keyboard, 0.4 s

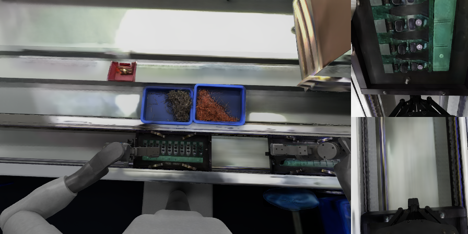R 402 916 52, -49 87 2, 4 -1 100, 0. L -208 921 76, 0 99 13, -4 12 -99, 0. Camera 917, -1 97 24, 100 1 0

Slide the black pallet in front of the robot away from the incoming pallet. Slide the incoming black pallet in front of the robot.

R> a1 r21 w1 z40 L> d14 r4 s1
